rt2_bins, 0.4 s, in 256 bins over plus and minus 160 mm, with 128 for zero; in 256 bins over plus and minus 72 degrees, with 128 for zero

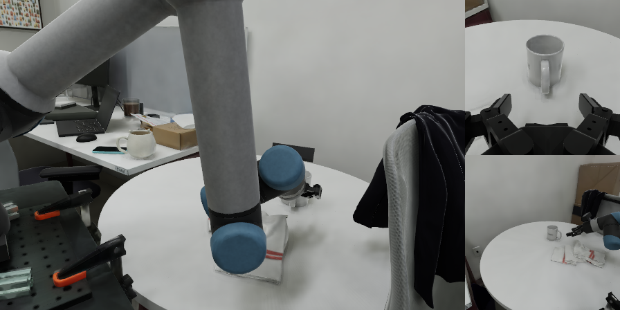R 656 -75 96, 71 47 -53, 55 -84 0, 85. Camera 78 -531 429, 60 73 -32, 78 -62 5

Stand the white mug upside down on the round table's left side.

0 141 135 119 128 128 127 123
